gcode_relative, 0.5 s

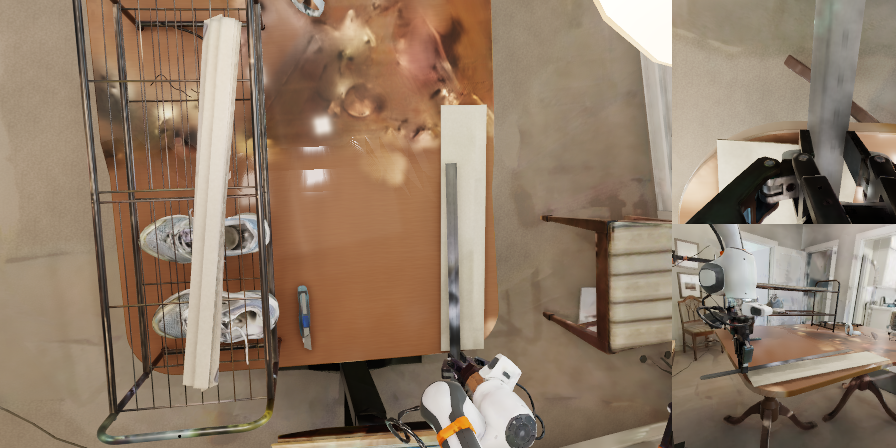R 335 -182 26, 2 -1 -100, -6 100 -1, 30. Camera 792 244 1122, -9 -9 -99, 0 -100 9

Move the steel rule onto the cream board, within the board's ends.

G91 G1 X71.3 Y0.1 Z0.6 A0.1 B0.1 C-1.0 S0.0
